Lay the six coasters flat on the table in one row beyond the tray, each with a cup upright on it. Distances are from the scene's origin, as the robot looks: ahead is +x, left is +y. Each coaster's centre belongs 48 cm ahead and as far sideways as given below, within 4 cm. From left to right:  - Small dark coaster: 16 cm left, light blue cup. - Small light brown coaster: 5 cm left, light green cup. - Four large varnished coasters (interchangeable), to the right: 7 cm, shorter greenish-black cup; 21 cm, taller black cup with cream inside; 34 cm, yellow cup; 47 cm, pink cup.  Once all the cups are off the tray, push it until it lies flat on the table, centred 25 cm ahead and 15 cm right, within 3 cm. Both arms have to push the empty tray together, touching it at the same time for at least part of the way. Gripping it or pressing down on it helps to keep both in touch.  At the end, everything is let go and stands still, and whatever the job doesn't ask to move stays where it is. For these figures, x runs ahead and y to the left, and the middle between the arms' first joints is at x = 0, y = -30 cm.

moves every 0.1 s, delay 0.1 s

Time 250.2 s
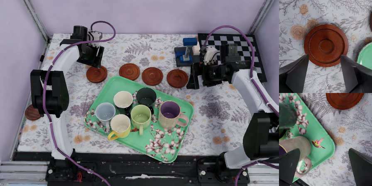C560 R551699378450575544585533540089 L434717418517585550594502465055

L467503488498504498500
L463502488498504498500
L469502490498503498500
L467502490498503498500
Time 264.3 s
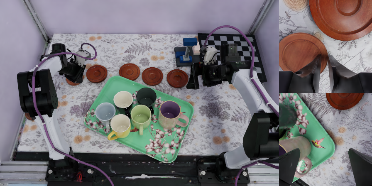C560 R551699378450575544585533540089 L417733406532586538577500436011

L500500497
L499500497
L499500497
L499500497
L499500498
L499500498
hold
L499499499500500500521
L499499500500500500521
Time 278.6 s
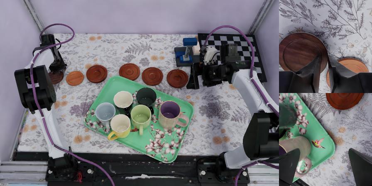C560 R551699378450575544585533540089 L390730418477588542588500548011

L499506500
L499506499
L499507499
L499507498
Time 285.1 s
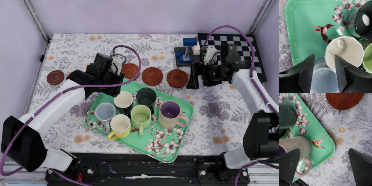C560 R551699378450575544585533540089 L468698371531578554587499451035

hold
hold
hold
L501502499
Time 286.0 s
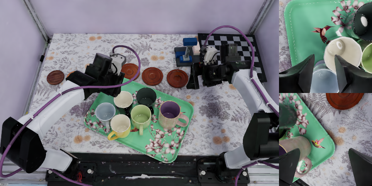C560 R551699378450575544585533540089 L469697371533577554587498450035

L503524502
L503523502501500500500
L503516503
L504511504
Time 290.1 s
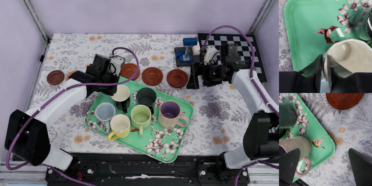C560 R551699378450575544585533540089 L466705375533579552586498449007

L501495502
L500496502
L500496502
L500496502
L501496502
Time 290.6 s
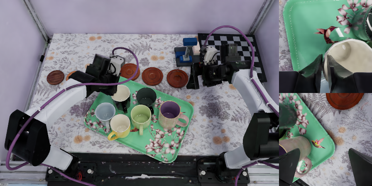C560 R551699378450575544585533540089 L466704375533579551586497449007

L501497502
L501498502
hold
hold
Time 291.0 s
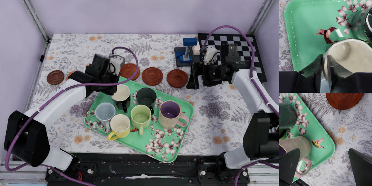C560 R551699378450575544585533540089 L466704375534578552586498449007

hold
hold
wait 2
L498494504498500501494
L496487508497501502494
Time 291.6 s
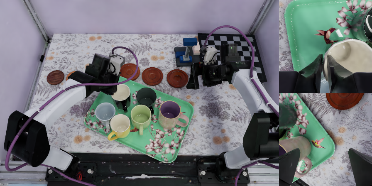C560 R551699378450575544585533540089 L467703375534578553586498449007

L491483521498500501494
L487487530497499501494
L484499530494499502494
L482509529492498503494
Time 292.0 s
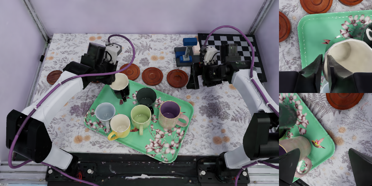C560 R551699378450575544585533540089 L464693384534574558587498451007

L482512529492497503494
L481512531492496502494
L487512536493496502494
L493512538493495501494
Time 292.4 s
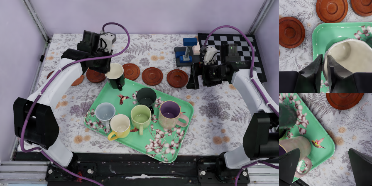C560 R551699378450575544585533540089 L458692396530576558590499456007

L500512537493496501494
L510513534493496501494
L515514532493495501494
L520514531493494501494
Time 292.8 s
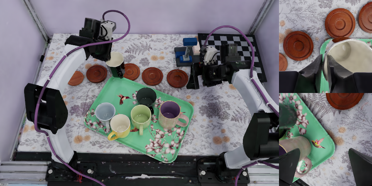C560 R551699378450575544585533540089 L459691411528575560591499459007

L514516519493494502494
L518522516494495502494
L520528514494496502494
L522530519495495502494
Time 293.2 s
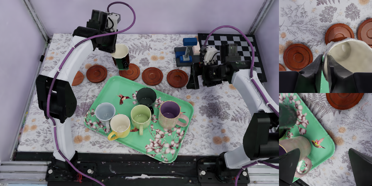C560 R551699378450575544585533540089 L464691420526575561593498462007

L517527516495496502494
L511531508495496502494
L506531502495497502494
L504530501496497502494
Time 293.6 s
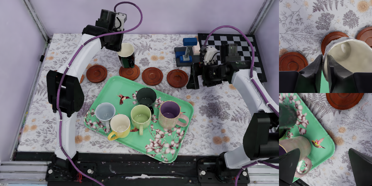C560 R551699378450575544585533540089 L469696426525575560593498464007

L505533502496497501494
L505535501496498502494
L505538499494498502494
L504537497494498503494
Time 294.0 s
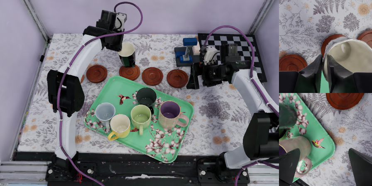C560 R551699378450575544585533540089 L470698427525575562593498465007

L504536496494498502494
L503536495494498502494
L503536495494499502494
L503533496495499502493
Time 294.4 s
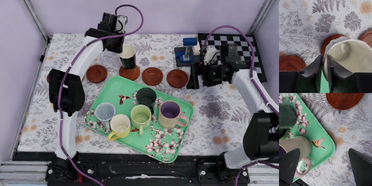C560 R551699378450575544585533540089 L470701427525575561594497465007

L503529496495499502494
L503528496495499502494
L503526495495499502494
L503527495495499502494
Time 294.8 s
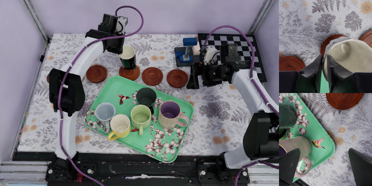C560 R551699378450575544585533540089 L470702428525575561594497465007

L502527494495499503494
L502525494495499503494
L501518496496499502494
L500507498
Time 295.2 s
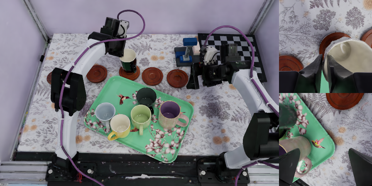C560 R551699378450575544585533540089 L471708426524578558594498465007

L498498500
L497495500
L498495500
L498495500
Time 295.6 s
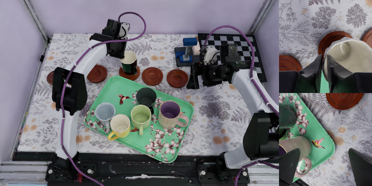C560 R551699378450575544585533540089 L471710426523579557594498466007

L499495500
L499495500
L500495500
L500495500
L500495499
L500495499
L500495500500500500529
L500495500500500500529
L500496499500500500526
L499497499
hold
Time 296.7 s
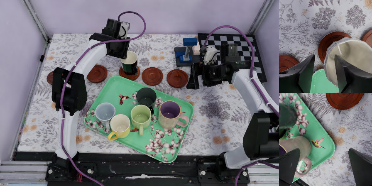C560 R551699378450575544585533540089 L471709426523578558594498466035

hold
L500502499
L497496492
L495490485496500501500
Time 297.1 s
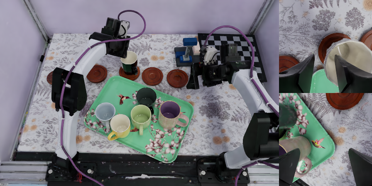C560 R551699378450575544585533540089 L471707427523577559594498466035

L498474481497499501500
L503459480498497501500
L511463473498497501500
L517475463496498502500
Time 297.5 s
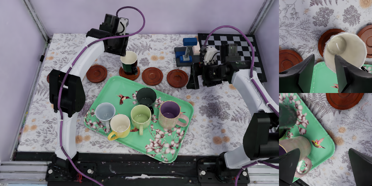C560 R551699378450575544585533540089 L471699424523577559594497467035

L518493454493499504500
L516509450490499505500
L512521450488498507500
L509526450488497507500
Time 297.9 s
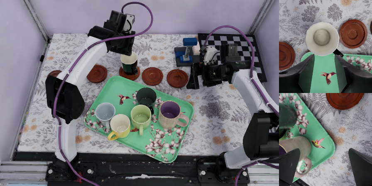C560 R551699378450575544585533540089 L479689413525577559594496465035

L510525451489497507500
L512523451490498507500
L512520453491498507500
L511521454492498506500
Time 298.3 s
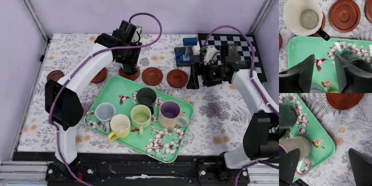C560 R551699378450575544585533540089 L485692399523582553594497465035

L509524455492497507500
L506525458492497507500
L501521472494497506500
L499522476495497506500
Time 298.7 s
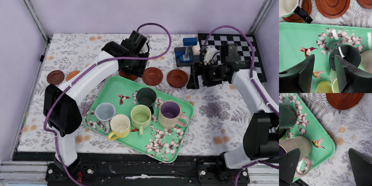C560 R551699378450575544585533540089 L492693386522584549593497464035

L497523479496497506500
L497524479496497506500
L500522481497498505500
L500518486498498504500
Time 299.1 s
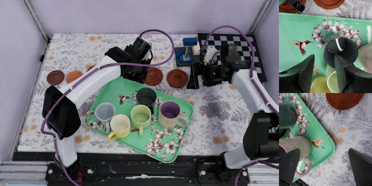C560 R551699378450575544585533540089 L493696380520586546593497465035

L497519492499498504500
L495520495499498504500
L494522496499499504500
L495523496499499504500
